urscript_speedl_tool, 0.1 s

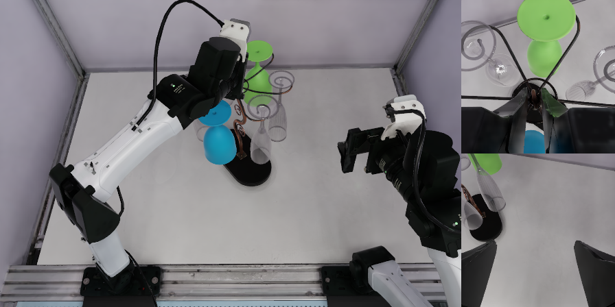R 261 618 397, -19 32 93, 98 -1 20, 90. L -2 611 568, 32 44 84, 93 -2 -35, 13. Camera 958, -2 86 51, 100 3 0

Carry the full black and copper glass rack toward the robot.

speedl(in_tool([0.000, 0.000, 0.000, 0.00, 0.00, 0.00]), a=5) # right
rq_move(1) # right
speedl(in_tool([0.000, 0.000, 0.000, 0.00, 0.00, 0.00]), a=5) # left
rq_move(255) # left
